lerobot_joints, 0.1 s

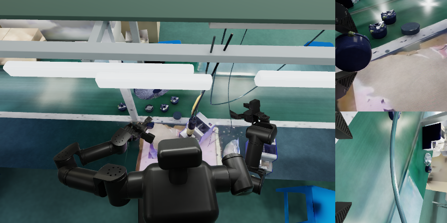R joints 2 -23 -35 -120 10 56 67, 488 -451 156, 77 29 -57, 37 -93 2, 108. L joints -56 69 -86 -133 -34 34 -35, 458 138 85, 66 -33 -67, -50 48 -72, 69. Camera -128 41 1204, 51 -3 -86, -8 -100 -1
{"right_j1.pos": 1.7, "right_j2.pos": -23.0, "right_j3.pos": -34.7, "right_j4.pos": -120.1, "right_j5.pos": 10.5, "right_j6.pos": 55.6, "right_j7.pos": 67.5, "right_grip.pos": 100, "left_j1.pos": -56.4, "left_j2.pos": 68.9, "left_j3.pos": -86.2, "left_j4.pos": -132.9, "left_j5.pos": -34.4, "left_j6.pos": 33.7, "left_j7.pos": -35.4, "left_grip.pos": 64}

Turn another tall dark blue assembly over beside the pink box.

{"right_j1.pos": 1.7, "right_j2.pos": -23.0, "right_j3.pos": -34.7, "right_j4.pos": -120.1, "right_j5.pos": 10.5, "right_j6.pos": 55.6, "right_j7.pos": 67.5, "right_grip.pos": 100, "left_j1.pos": -57.4, "left_j2.pos": 64.4, "left_j3.pos": -91.6, "left_j4.pos": -135.7, "left_j5.pos": -48.4, "left_j6.pos": 41.5, "left_j7.pos": -49.2, "left_grip.pos": 47}
